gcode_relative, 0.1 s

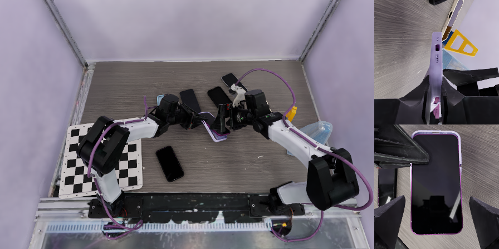R 295 -107 127, 46 64 -61, 44 -76 -48, 89. L 334 -39 103, 42 -74 -52, 45 -33 83, 11. Camera -162 16 953, 48 1 -87, -1 -100 -2

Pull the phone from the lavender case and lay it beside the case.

T1 G91 G1 X0.2 Y-0.2 Z0.6 A0.0 B0.0 C0.0 S89.3
T2 G91 G1 X0.0 Y0.0 Z0.0 A0.0 B0.0 C0.0 S0.0
